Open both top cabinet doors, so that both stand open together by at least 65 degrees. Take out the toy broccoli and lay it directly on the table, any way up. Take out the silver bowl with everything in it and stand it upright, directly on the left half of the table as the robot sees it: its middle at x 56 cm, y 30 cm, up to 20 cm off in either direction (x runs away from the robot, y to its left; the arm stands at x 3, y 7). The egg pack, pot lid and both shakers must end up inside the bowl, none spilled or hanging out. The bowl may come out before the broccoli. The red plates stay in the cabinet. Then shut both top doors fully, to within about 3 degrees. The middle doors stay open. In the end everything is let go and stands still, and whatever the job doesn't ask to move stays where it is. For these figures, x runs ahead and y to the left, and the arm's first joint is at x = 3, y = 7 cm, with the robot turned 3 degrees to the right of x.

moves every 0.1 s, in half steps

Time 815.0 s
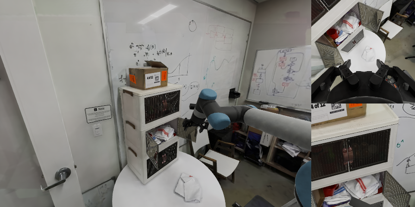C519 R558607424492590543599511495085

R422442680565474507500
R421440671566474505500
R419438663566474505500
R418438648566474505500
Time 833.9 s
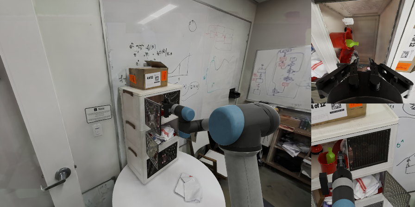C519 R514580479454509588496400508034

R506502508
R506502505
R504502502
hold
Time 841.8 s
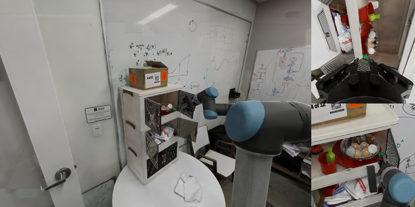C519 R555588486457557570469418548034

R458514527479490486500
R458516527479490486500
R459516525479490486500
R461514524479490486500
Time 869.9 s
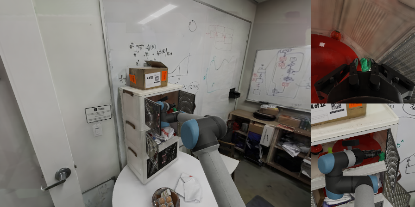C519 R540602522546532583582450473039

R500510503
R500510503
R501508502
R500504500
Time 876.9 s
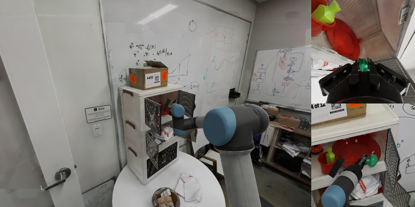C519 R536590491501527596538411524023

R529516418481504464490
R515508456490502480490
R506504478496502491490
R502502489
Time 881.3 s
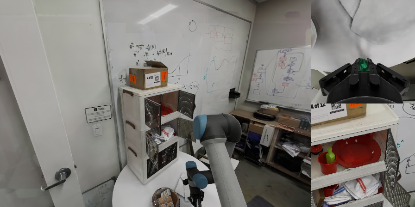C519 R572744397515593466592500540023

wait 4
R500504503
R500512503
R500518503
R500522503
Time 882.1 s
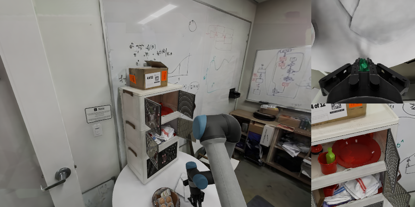C519 R573745397514593465592501539023

R499524506
R499524506
R499522506
R499518506
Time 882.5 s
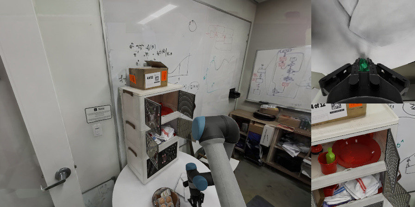C519 R573748397514593465592501539023

R499512506502498499530
R499506506502498499530
R499504506502498499530
R499502506502500499530
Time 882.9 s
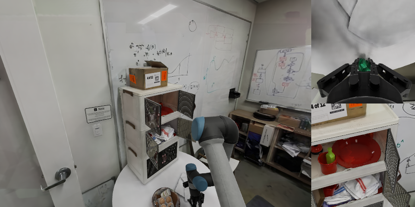C519 R573749397515593465592500539036

R498500504500500500524
R498500504500500500510
hold
hold
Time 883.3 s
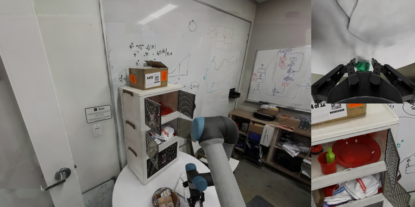C519 R573749397515593465592500539053

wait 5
R502488499
R500476500
R500464500
R500456500
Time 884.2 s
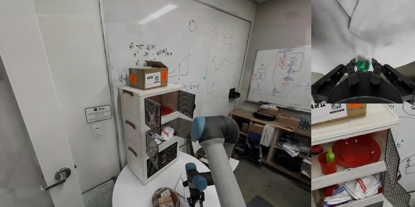C519 R573747397515592465592500540053

R500452500
R500450500
R500456500
R500462500
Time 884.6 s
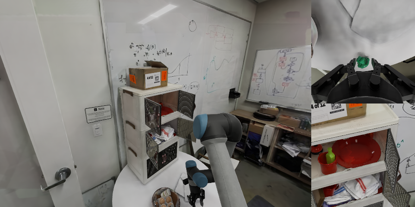C519 R573742397515592465592500540053

R501462502503500500460
R501458502503500500460
R501454502501500502460
R500462500
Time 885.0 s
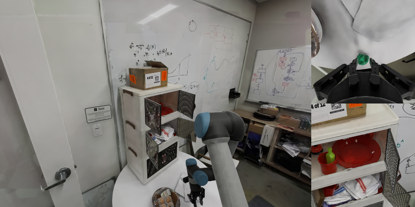C519 R572738397515593465592500540034

R500472500500500500460
R500482500500500500473
R501490502500500500486
R501494502500500500487
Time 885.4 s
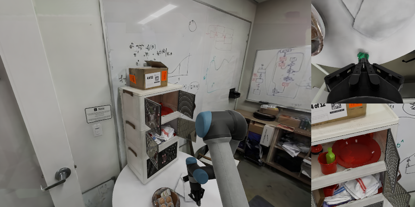C519 R572735397515593465592500540003

R501496502
hold
hold
hold
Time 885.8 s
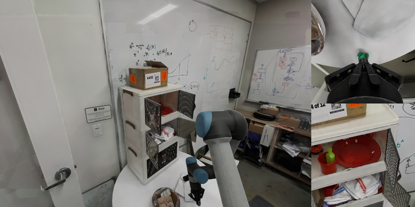C519 R572735397515593465592500540001

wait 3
R499498508502502503499
R491486532509504508499
R483466570518508521499
R473440618531514535499
R468404671544516549499
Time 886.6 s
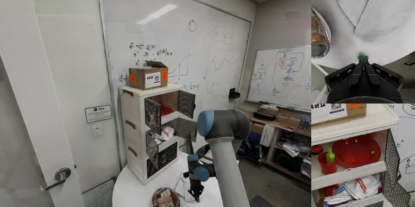C519 R571732404507595471593505537001

R470360717558518561499
R478378681550514550499
R487338707561512555499
R502294723572508556499
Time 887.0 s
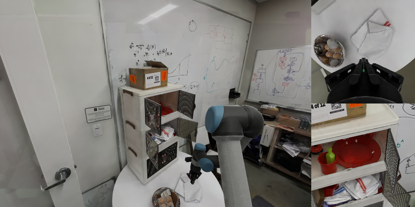C519 R568716427483598492592518533001

R505324681561506545499
R521274699573502548499
R520324644555502534499
R535270658569498539499
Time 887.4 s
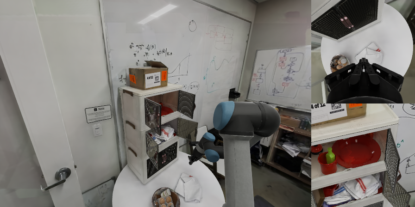C519 R569693450465592519589526538001

R530320617553498528499
R546260628568494531499
R538312594554496522499
R550256597570492523499
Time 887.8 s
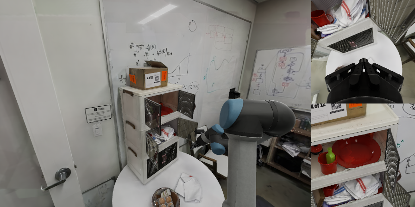C519 R574669464454579540585527545001

R540310570555494517499
R552260566568490517499
R558230554574486515499
R549276539561488512499
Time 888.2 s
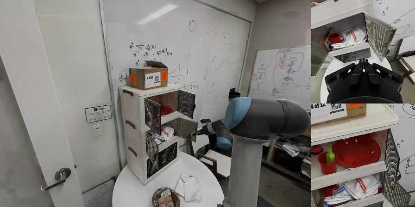C519 R580642473447562557581520555001

R551264525563486508499
R547276510561486505499
R542294499557486503499
R531334495546490501499
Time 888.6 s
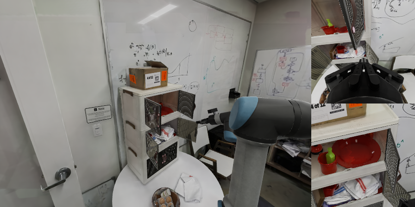C519 R585615475442545567578507562001

R521386494533492501499
R512430496520496500499
R506462498512498499499
R502480499506498501499
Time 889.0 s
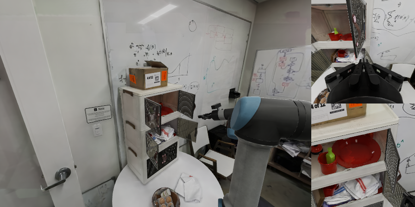C519 R587605474440538570576501565001

R500488500
R500492500
R500494500
hold
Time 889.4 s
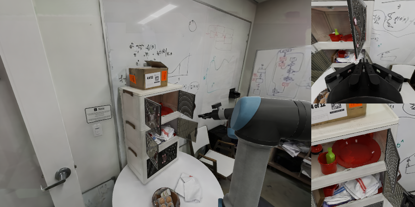C519 R587604474440537570576501565001

hold
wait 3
R490502507
R481502514
R475502524
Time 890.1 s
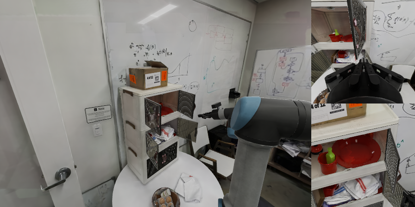C519 R587603474439537570576501565001

R469504533
R469504538
R470504540
R463504535
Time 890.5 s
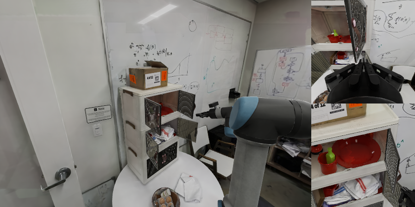C519 R583603478440537570576500565001

R459504528
R455504516
R450506507
R450506500
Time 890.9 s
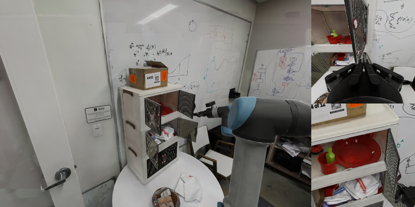C519 R579603481440537570576500565001

R449506495
R448506494
R447506492
R447508492
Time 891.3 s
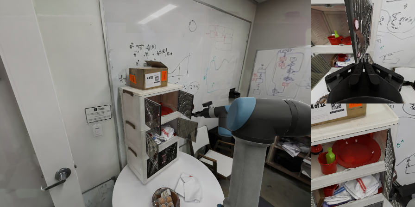C519 R573603480440537571576500565001

R446508491
R447508492
R447508492
R446508495
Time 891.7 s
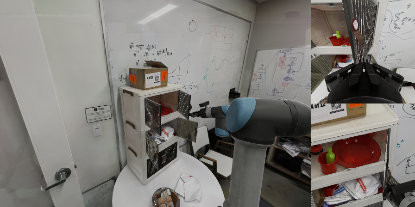C519 R567603479440537571576500565001

R446508495
R446508498
R446508501
R447508502
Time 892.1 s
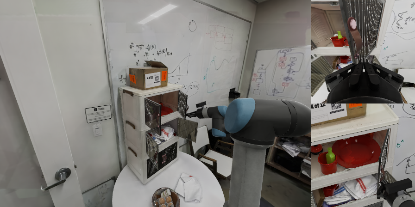C519 R561603479440537570576500565001

R446506505
R448506507
R446506508
R447506509
